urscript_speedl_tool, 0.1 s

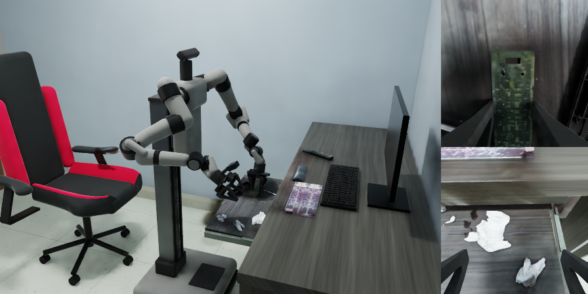R 78 739 1452, 78 54 -32, -37 -1 -93, 89. L 178 862 1740, -13 96 -26, -90 -1 43, 36. Base. Camera 877, 0 34 94, 100 0 0

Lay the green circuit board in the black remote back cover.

speedl(in_tool([0.000, 0.000, 0.000, 0.00, 0.00, 0.00]), a=5) # right
rq_move(3) # right
speedl(in_tool([0.014, 0.002, -0.038, 0.05, 0.00, -0.05]), a=5) # left
rq_move(173) # left
set_base([0.000, 0.000, 0.00])
